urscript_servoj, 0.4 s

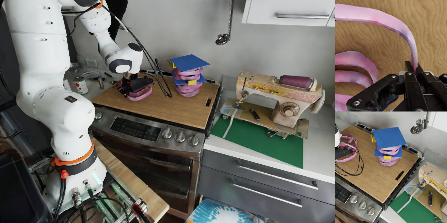R joints 15 12 17 -140 49 156 -104, 419 302 106, -3 40 -91, -100 0 3, 7. Camera -78 -518 646, 59 56 -59, 68 -73 -2
servoj([0.2553, 0.2056, 0.3031, -2.4391, 0.8541, 2.7269, -1.8143])
rq_move(236)

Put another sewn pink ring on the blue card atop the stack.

servoj([0.2220, -0.0949, 0.2541, -2.4147, 0.6060, 2.4164, -1.4962])
rq_move(255)
